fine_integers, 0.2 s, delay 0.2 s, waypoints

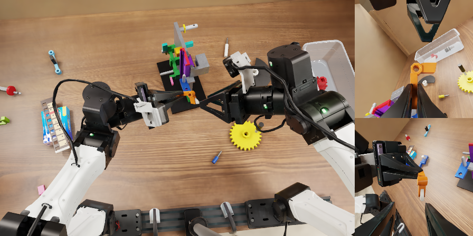R 224 -40 310, 29 81 -51, 61 -56 -56, 36. L 261 26 274, 26 -97 -4, -76 -18 -62, 7. Camera -41 47 891, 37 -2 -93, -8 -100 -1
22366,-3992,30951,-21090,-5731,-7117,3555,26148,2559,27422,10964,-16749,18202,713

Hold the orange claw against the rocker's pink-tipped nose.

22328,-3985,30914,-21038,-5800,-7132,3466,25481,2044,29665,10016,-17062,18514,0
